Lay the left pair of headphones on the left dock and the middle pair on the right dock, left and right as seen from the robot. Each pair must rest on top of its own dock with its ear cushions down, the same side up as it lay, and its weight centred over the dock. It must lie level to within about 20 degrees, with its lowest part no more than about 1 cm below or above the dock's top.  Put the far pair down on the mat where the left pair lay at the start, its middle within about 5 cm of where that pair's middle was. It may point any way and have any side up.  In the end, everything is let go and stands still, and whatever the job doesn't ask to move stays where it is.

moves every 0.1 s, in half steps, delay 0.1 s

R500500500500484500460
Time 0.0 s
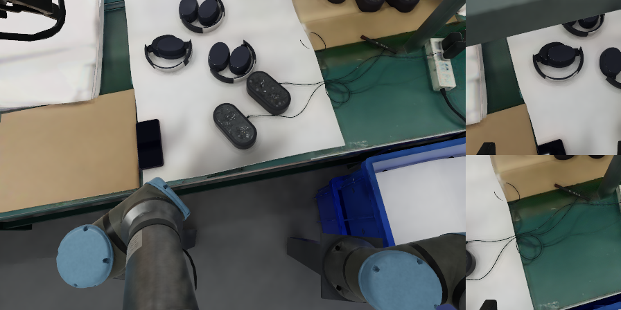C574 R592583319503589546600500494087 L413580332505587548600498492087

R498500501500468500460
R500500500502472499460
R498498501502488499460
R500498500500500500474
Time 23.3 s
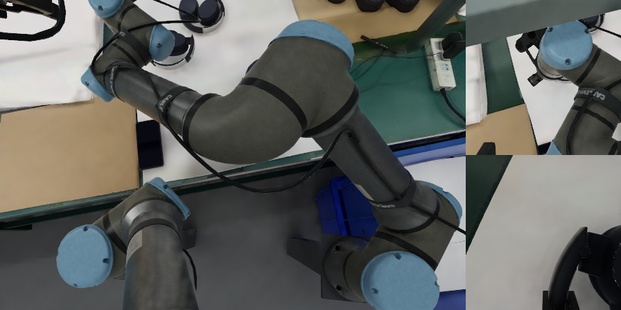C574 R421680385494596526582490556010 L413580332505587548600498492087

R506480485
R496494498
R496496498
R496496498
R496496498
R499496498
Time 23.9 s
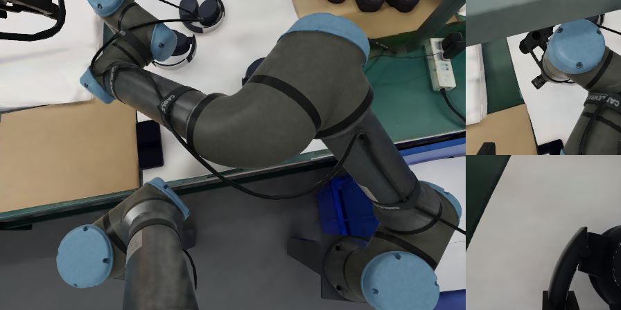C574 R421678384494596526582490556010 L413580332505587548600498492087

hold
hold
hold
hold
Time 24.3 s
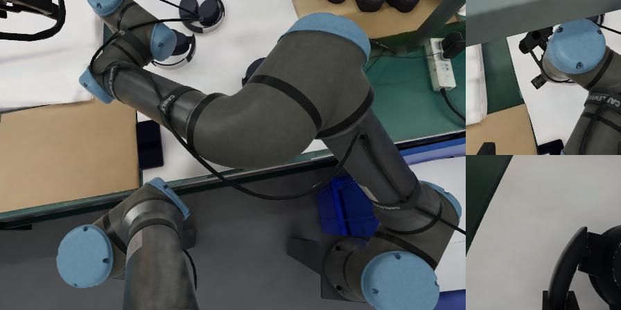C574 R421677383494596526582490556010 L413580332505587548600498492087

R502500496
R506498482
R515494465
R525492444
R535490428500498500490
R545490412
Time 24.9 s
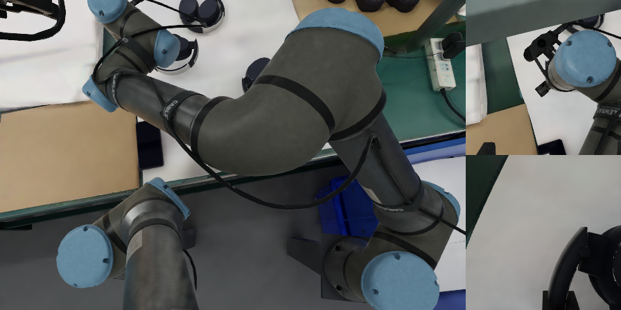C574 R425676375494596526582490556010 L413580332505587548600498492087

R558490400
R570492390500498500490
R582494382
R594498381501496502490
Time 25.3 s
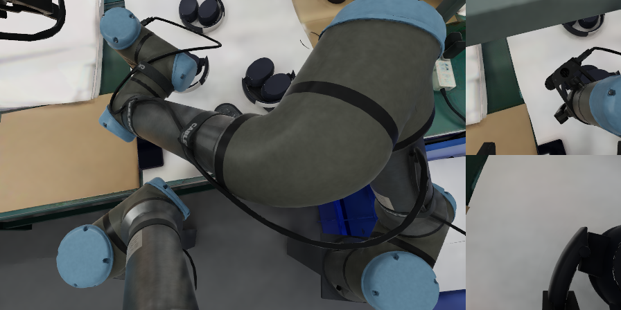C574 R437675355494596526581490557010 L413580332505587548600498492087

R604502380
R608504385
R608506392500498500490
R604510403
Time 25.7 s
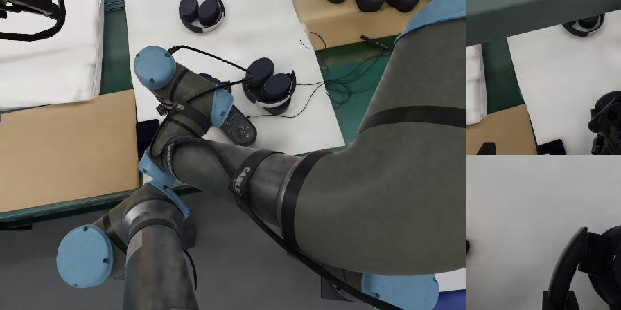C574 R456676334493596527581490558010 L413580332505587548600498492087

R599512415
R583510431
R564508449500498500490
R539506469
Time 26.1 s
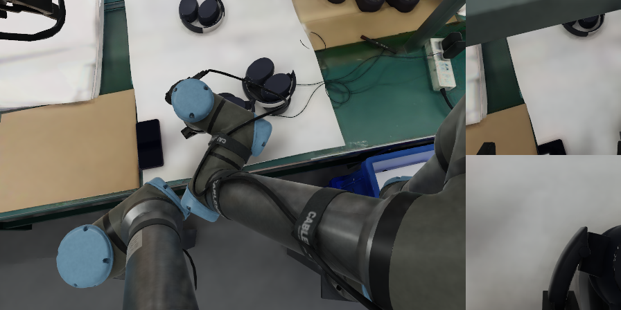C574 R473678320492596526580490559010 L413580332505587548600498492087

R518504488
R503502497
hold
hold
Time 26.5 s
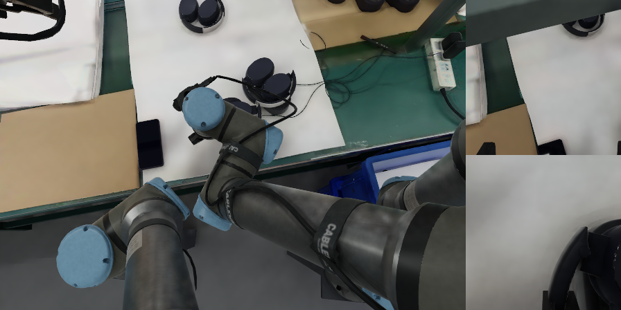C574 R474678319492596527580490560010 L413580332505587548600498492087

hold
R500502500
R500504500
R500506500
R500508500
R502508499
R503508500
R503506500
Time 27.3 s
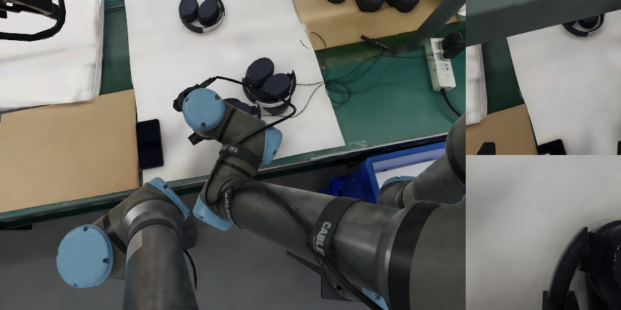C574 R474680319492596527580490560010 L413580332505587548600498492087

R502506499
R502506499
R502508499
R502508499
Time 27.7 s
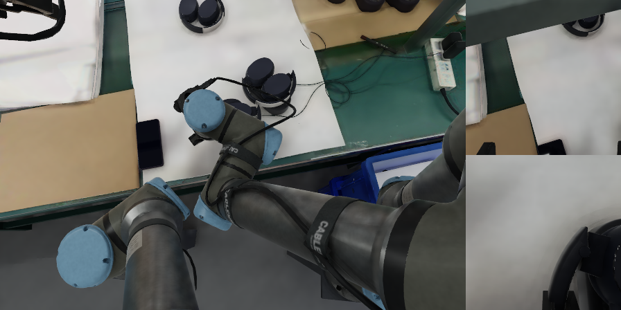C574 R474680320492596527580490560010 L413580332505587548600498492087

R502508499
R502506499
hold
hold
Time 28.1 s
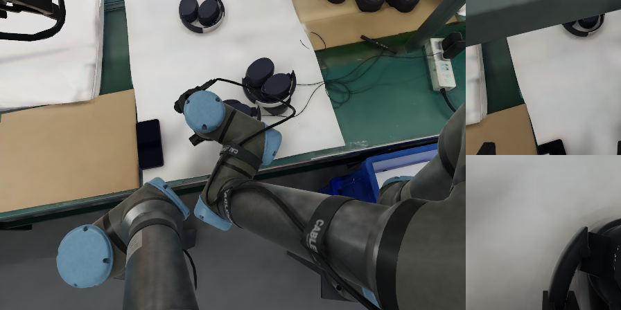C574 R474681319492596526580490560010 L413580332505587548600498492087

hold
hold
R502500499498500501521
R500500500498500501521
R500500500498500501521
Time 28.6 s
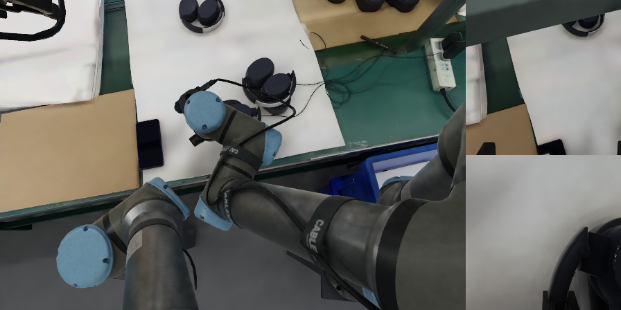C574 R474681319492596526580491560019 L413580332505587548600498492087

R501498502500500500512
hold
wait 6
R500470500
R500438500
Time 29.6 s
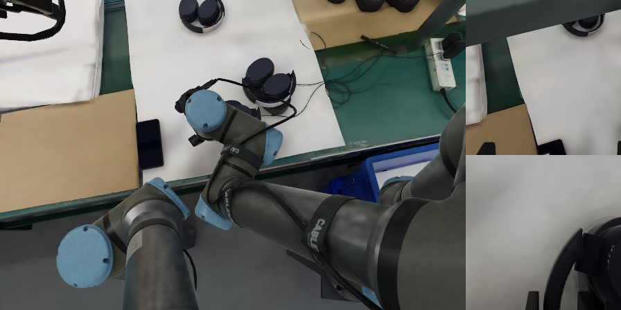C574 R475679319492596526580491560031 L413580332505587548600498492087

R497418513
R496422524
R496452521
R498478510
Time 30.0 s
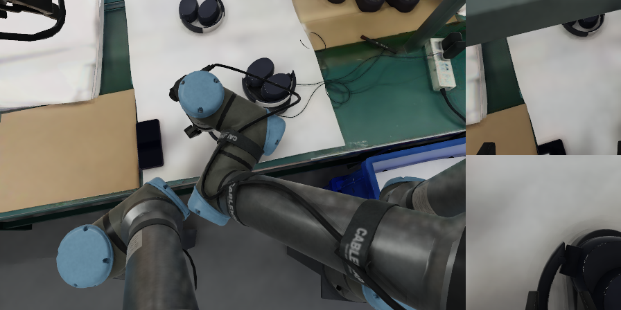C574 R474667322492596526580491560031 L413580332505587548600498492087

hold
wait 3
R495504504498498501500
R484504518497492503500
R469508538497484505500
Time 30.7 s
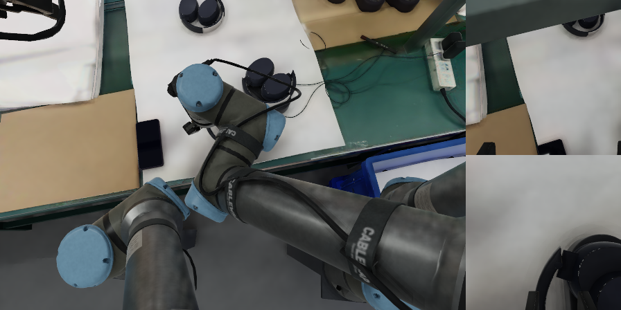C574 R473667323491596525579492561031 L413580332505587548600498492087

R454512560497476505500
R443520579496470508500
R437524600496466511500
R438530614498462514500
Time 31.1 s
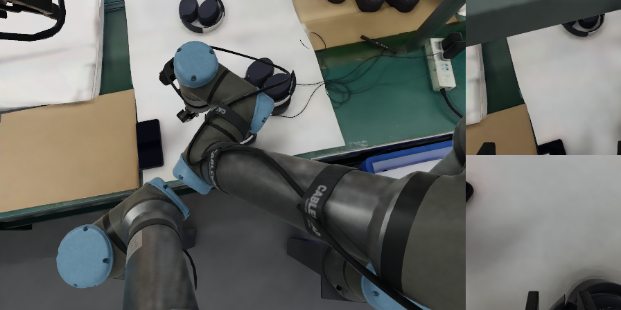C574 R462670339480596519565498576031 L413580332505587548600498492087

R444536625503460516500
R454540632505458516500
R466544633508458517500
R476542630510460515500
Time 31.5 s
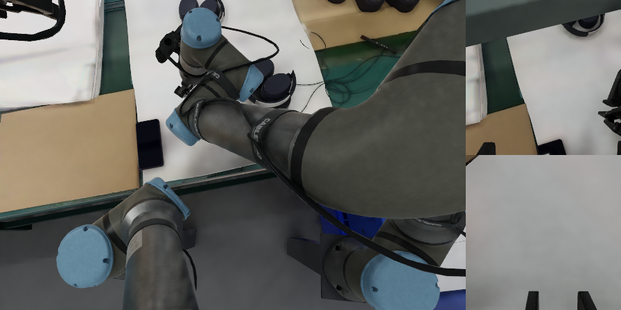C574 R454676360468593516546501589031 L413580332505587548600498492087

R486542617513466516500
R495536599513472513500
R502530576510478510500
R502518547507486505500
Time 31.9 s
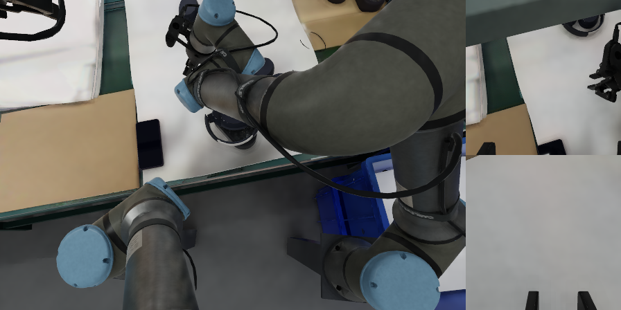C574 R453683379456589515527497596031 L413580332505587548600498492087

R502510522503494503500
R499504506
R500502500
hold
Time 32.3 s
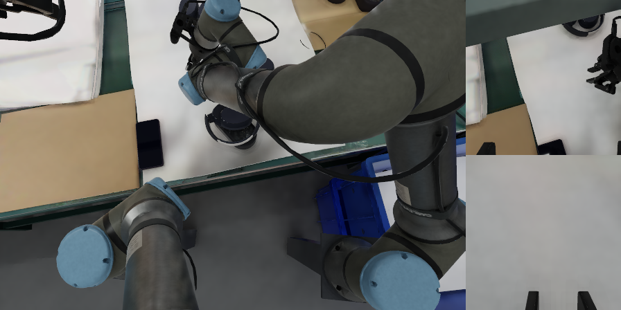C574 R453684381455588515526496597031 L413580332505587548600498492087

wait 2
R498500510
R497498538
R496496578
R498496612
R504496633
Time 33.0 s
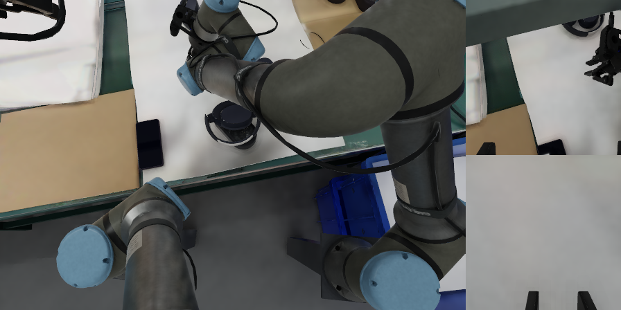C574 R452683392455588515526496597031 L413580332505587548600498492087

R513496641
R524494635
R528496618
R527496591
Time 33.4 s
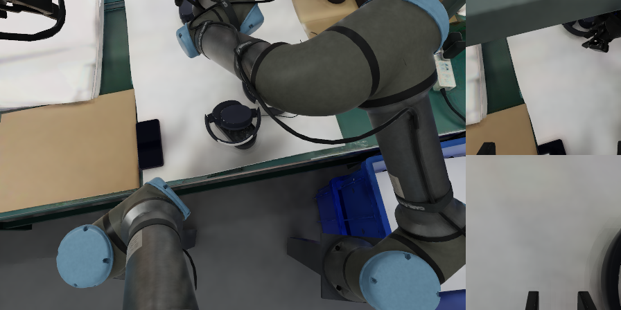C574 R455682417455588515526496597031 L413580332505587548600498492087

R519500559
R510500525
R503502507
hold
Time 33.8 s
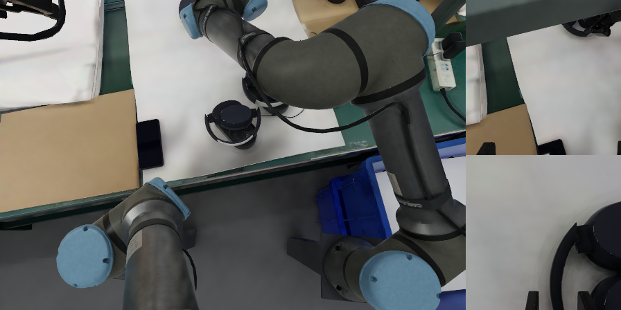C574 R458682424455588515526496597031 L413580332505587548600498492087

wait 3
R496512501
R493522503
R487530506
R484530505
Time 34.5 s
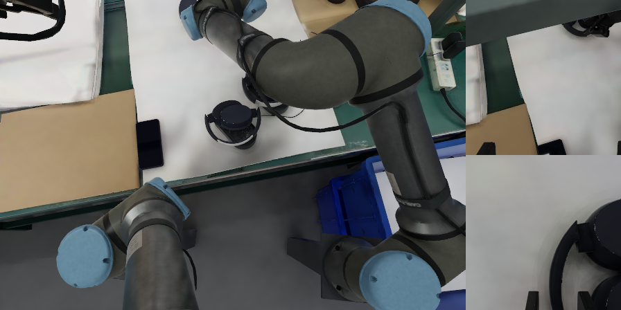C574 R457685425455588515526496596031 L413580332505587548600498492087

R487522503
R487522503
R487520503
R483526504
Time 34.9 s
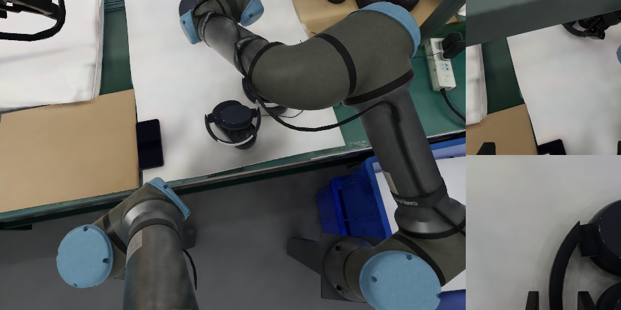C574 R454690425455588515526496596031 L413580332505587548600498492087

R487522503
R487520503
R488516502
R491510502500500497469
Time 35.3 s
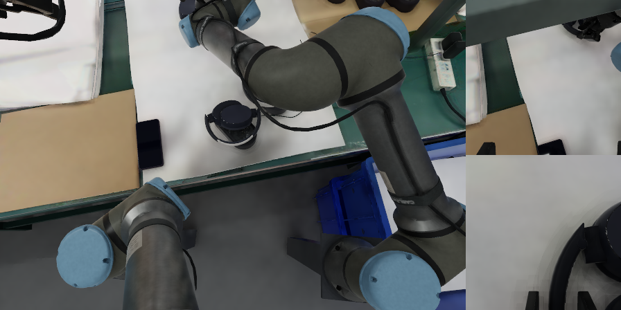C574 R453693426455588515526496596031 L413580332505587548600498492087

R494504499500500497469
R497500500499500498469
R497502497500500500484
R499500498500500500490
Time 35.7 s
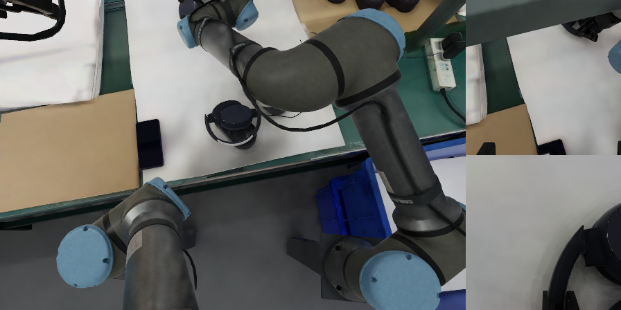C574 R452693426456589515526496597010 L413580332505587548600498492087

R499500498500500500490
R500498500500500500490
hold
hold
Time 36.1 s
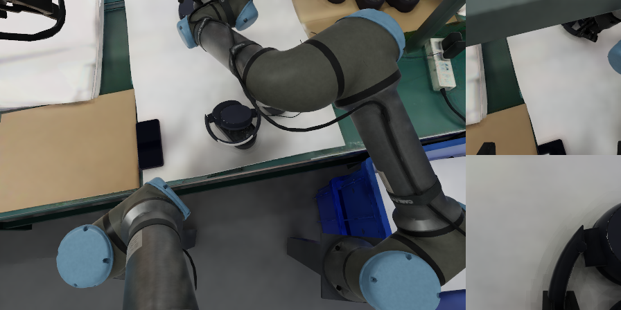C574 R452694426456589515526496596010 L413580332505587548600498492087

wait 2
R499488498
R496478495
R489466483
R482462474
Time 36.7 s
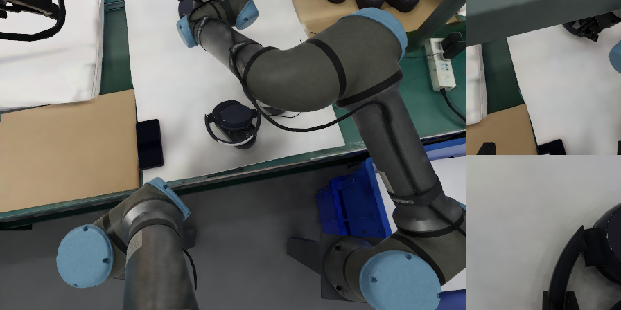C574 R452690424456589515526496596010 L413580332505587548600498492087

R485474478
R491486492
hold
hold
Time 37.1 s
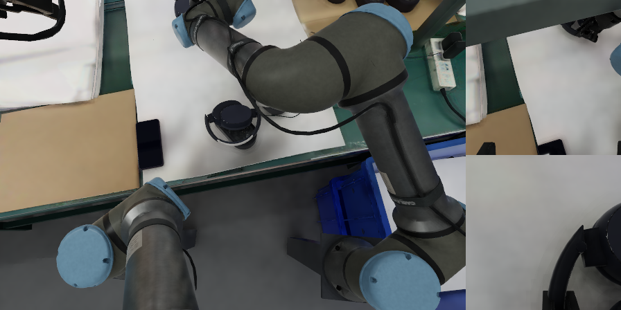C574 R450688423456589515526496596010 L413580332505587548600498492087

hold
R483500483
R448504439
R405508379
R381510329
R384508311
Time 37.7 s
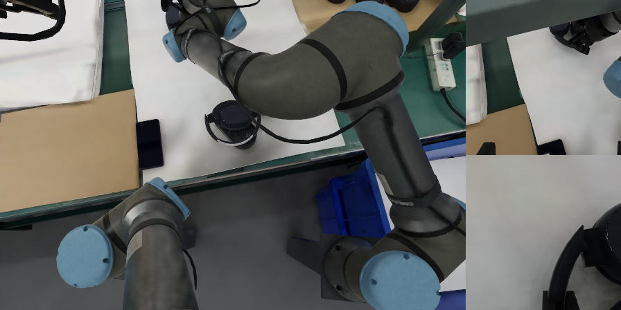C574 R437689405456589515526496596010 L413580332505587548600498492087

R409506327
R443502379
R476500442
R496498485
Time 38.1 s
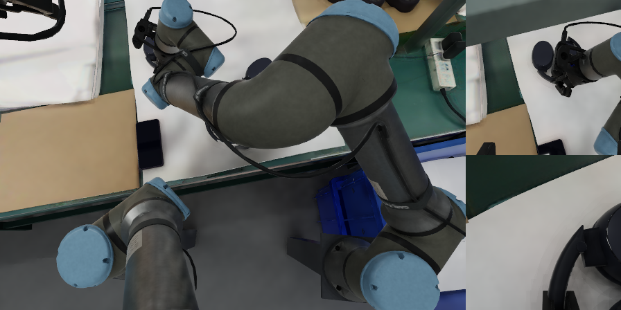C574 R424690381456589515526496596010 L413580332505587548600498492087

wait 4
R500502500
R500504500
R500506500
R500510500500500503490
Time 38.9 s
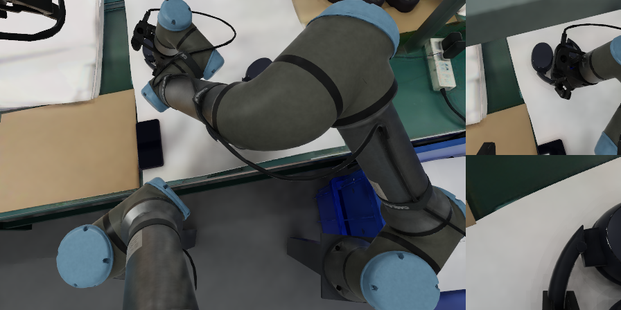C574 R424690381456588516526496596010 L413580332505587548600498492087

R500512500
R502512499
R503510500
R503510500
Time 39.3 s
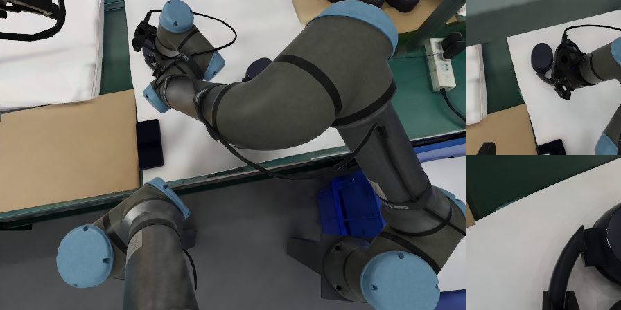C574 R424691381455588516526496596010 L413580332505587548600498492087

R501512502
R500512500
R500512500
R500508500
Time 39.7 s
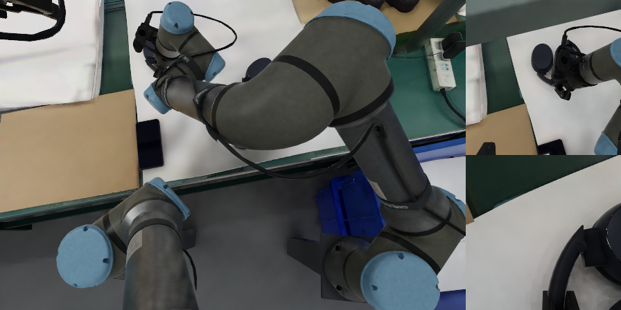C574 R424692381455588516526496596010 L413580332505587548600498492087

R500508500
R500506500
R500506500
hold
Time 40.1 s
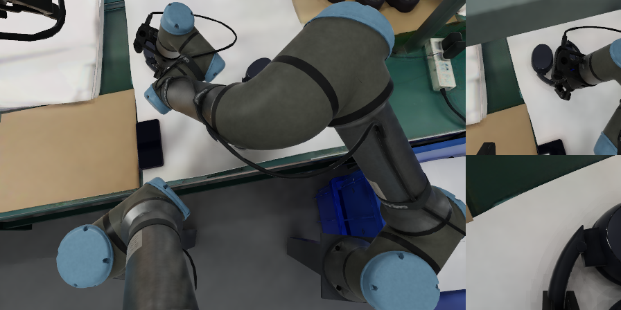C574 R424693381455588516526496596010 L413580332505587548600498492087

hold
hold
R500500500500500500521
R500500500500498500521
R500500500500500500521
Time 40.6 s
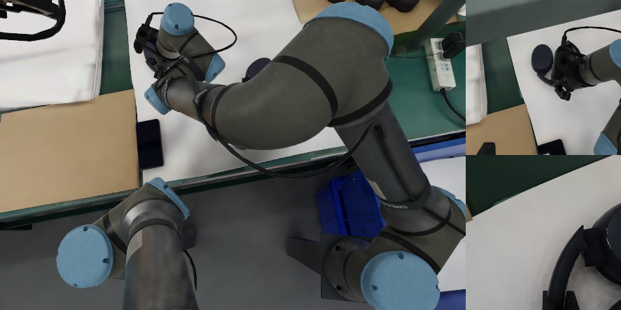C574 R424693381455588515526496597019 L413580332505587548600498492087

R501500502500500500512
hold
hold
hold
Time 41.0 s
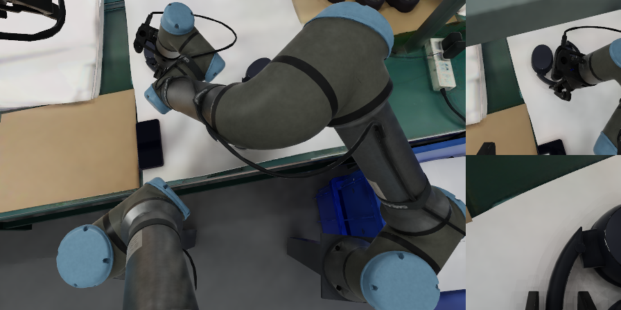C574 R424693381455588516526496597031 L413580332505587548600498492087

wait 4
R518472493
R533442486500498497500
R547404482
R549388484
R535422490
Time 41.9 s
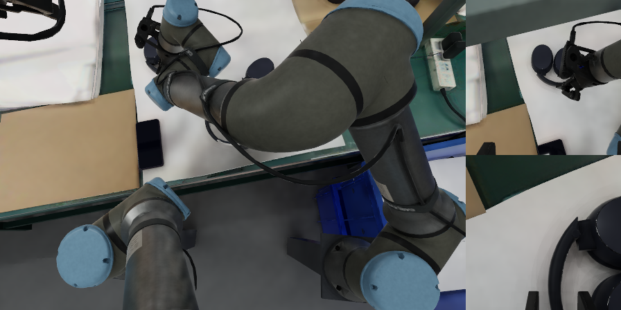C574 R433678378456589515525496597031 L413580332505587548600498492087

R515462496
hold
hold
hold
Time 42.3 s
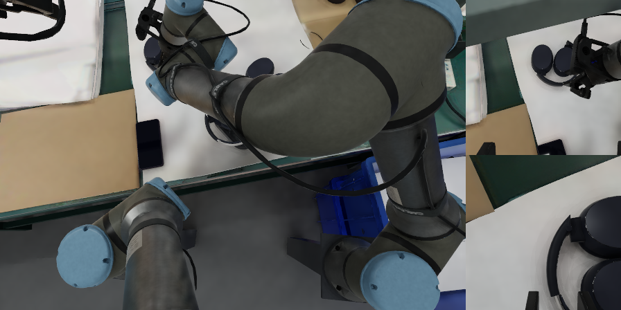C574 R434676378456589515525496597031 L413580332505587548600498492087

hold
hold
hold
hold
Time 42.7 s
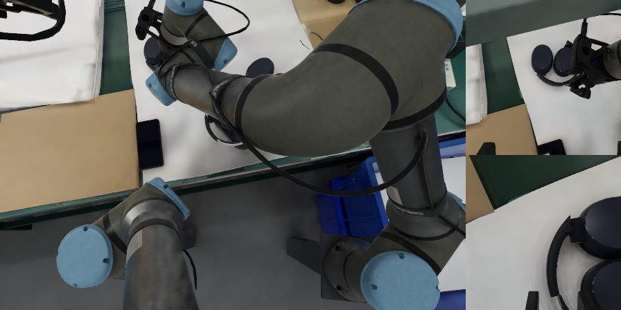C574 R434676378456588515525496597031 L413580332505587548600498492087

hold
hold
hold
hold
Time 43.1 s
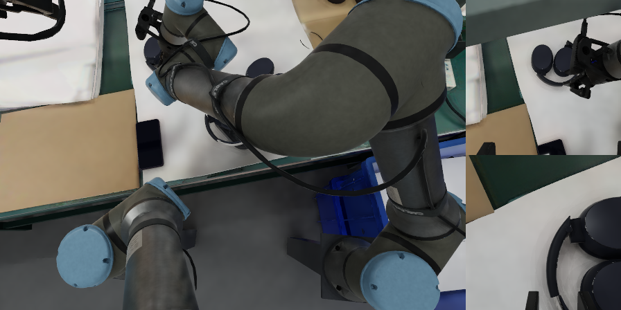C574 R433676378456588515525496597031 L413580332505587548600498492087

hold
hold
hold
hold
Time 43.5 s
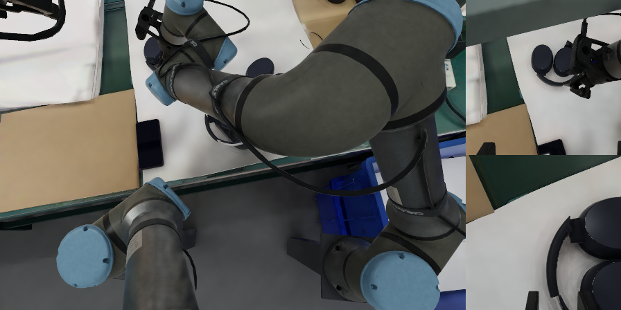C574 R433676378456588515525496597031 L413580332505587548600498492087

done
